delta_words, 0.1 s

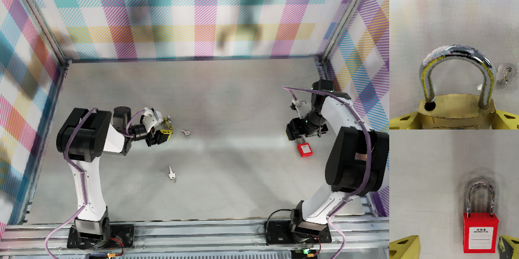R 374 870 497, -2 99 13, 98 -1 21, 55. L -104 920 561, 84 33 42, 44 1 -90, 47. Camera 948, 0 86 51, 100 0 0

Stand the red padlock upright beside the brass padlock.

R right 11 down 7 near 17 tipnear 7 open 1 L right 0 close 45
